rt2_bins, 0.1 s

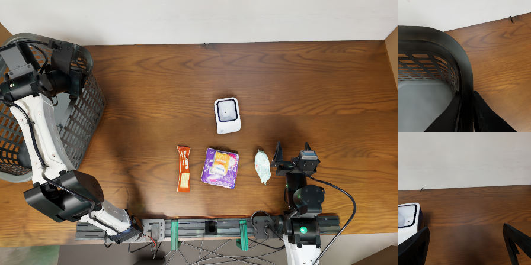R 242 -261 184, 99 -7 -10, -7 -100 2, 81. L 448 367 287, 64 -24 -73, -30 -95 4, 13. Camera 39 30 944, 32 0 -95, -2 -100 0

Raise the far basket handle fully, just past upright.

0 128 128 128 128 128 128 43 128 128 128 128 128 128 236
